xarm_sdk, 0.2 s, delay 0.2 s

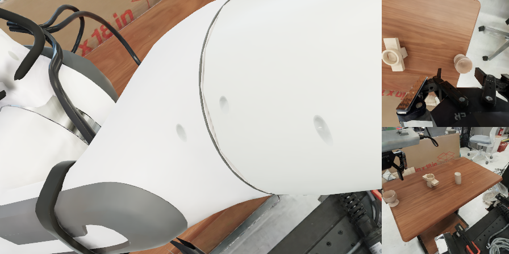R 584 283 101, 1 4 -100, -26 97 3, 74. Camera 267 278 826, 31 -26 -91, -64 -77 0
arm.set_servo_cartesian([584.3, 282.7, 101.5, 178.0, 1.2, -165.2])
arm.set_gripper_position(717)

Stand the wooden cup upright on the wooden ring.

arm.set_servo_cartesian([582.7, 301.0, 93.5, 180.1, -0.1, -165.4])
arm.set_gripper_position(714)
